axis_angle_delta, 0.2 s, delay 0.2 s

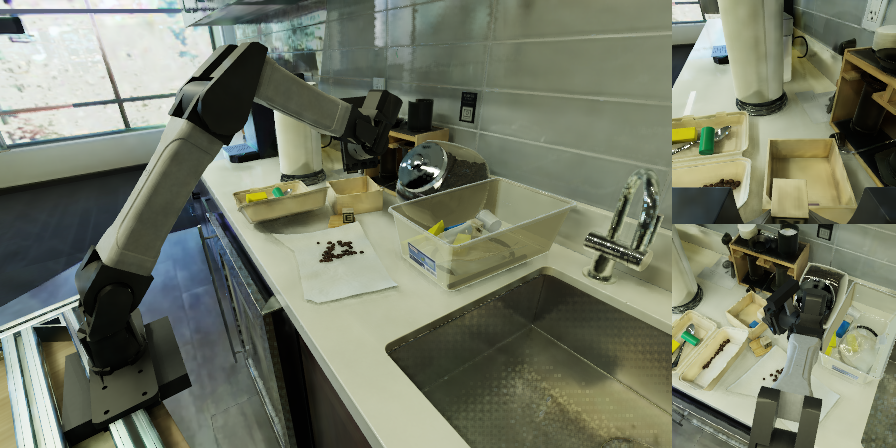R 552 207 154, 33 89 -31, 94 -35 0, 25. Camera 73 -462 418, 47 76 -45, 83 -56 -6

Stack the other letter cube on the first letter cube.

position: -1.3 -0.2 -6.6; rotation: -0.04 0.95 0.31 6.7; gripper: 0.0
